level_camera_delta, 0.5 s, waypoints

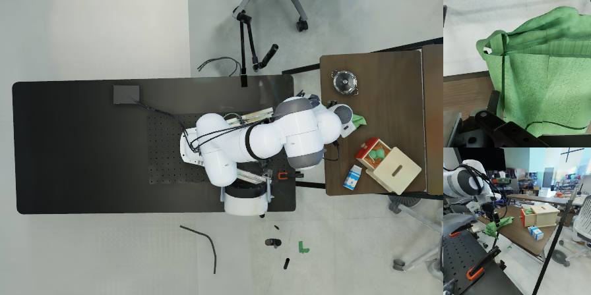R 477 1968 68, 8 100 -1, 7 0 100, 89. Camera 1991, 0 100 -3, 100 0 0

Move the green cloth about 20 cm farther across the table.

R494516500500500500500
